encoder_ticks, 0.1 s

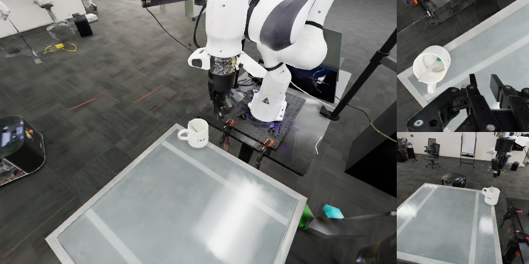R joints -8 -27 -3 -153 0 125 20, 364 -65 265, -2 3 -100, 52 86 2, 27. Camera 756 150 686, -51 -40 -76, -61 79 0
1955,1736,2017,304,2051,3465,2276,27

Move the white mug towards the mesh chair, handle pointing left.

1916,1774,1999,274,2037,3550,2311,26
